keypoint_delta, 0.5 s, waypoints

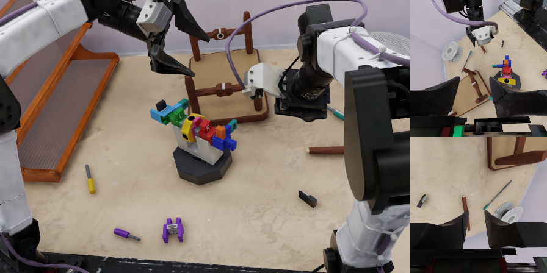R 123 565 575, -26 88 39, 11 -38 92, 40. L -85 435 635, 88 39 -27, -44 43 -79, 77. Camera 701, -12 73 68, 99 16 0

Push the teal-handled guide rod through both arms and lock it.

R599576526401417563468432549 L500500500498503496502498503
